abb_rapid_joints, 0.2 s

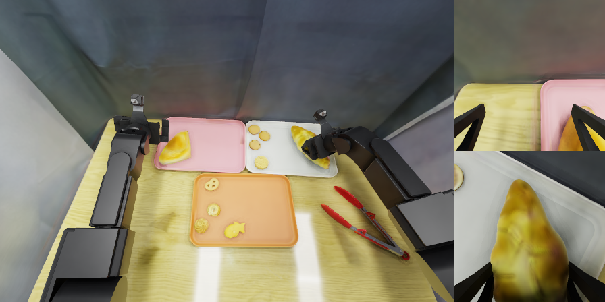R joints -16 29 19 -72 -28 19 50, 579 -279 31, 45 22 -87, 44 -90 0, 68. L joints 7 -8 0 86 0 0 -35, 614 262 109, 85 8 -52, 1 -99 -14, 99. Torso joints 34. Base. Camera 215 25 615, 50 -2 -86, 0 -100 2
T_ROB_R: MoveAbsJ [-15.6,28.5,19.1,-71.7,-28.5,18.9,49.9], vmax, fine, tool0;
T_ROB_R: g_MoveTo 68.4;
T_ROB_L: MoveAbsJ [6.5,-7.7,-0.5,86.3,-0.3,0.1,-34.7], vmax, fine, tool0;
T_ROB_L: g_MoveTo 99.0;
Set_torso [33.6];
Set_base [0.0,0.0,0.0];

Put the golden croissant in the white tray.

T_ROB_R: g_MoveTo 100.0;
